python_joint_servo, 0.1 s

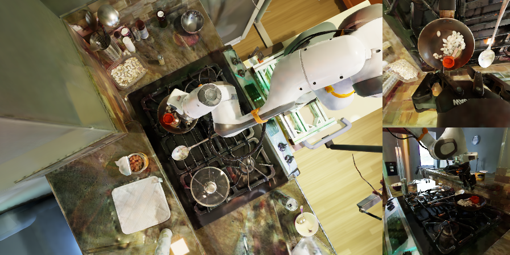R joints 5 2 -19 -130 2 154 -6, 600 -147 169, 36 -7 -93, 18 98 -1, 72. Camera 585 -29 1058, -3 -6 -100, -89 45 0
arm.servo_j([0.092, 0.028, -0.335, -2.262, 0.037, 2.693, -0.097])
arm.gripper.move(0.072)

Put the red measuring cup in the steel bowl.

arm.servo_j([0.080, 0.053, -0.342, -2.211, 0.065, 2.638, -0.118])
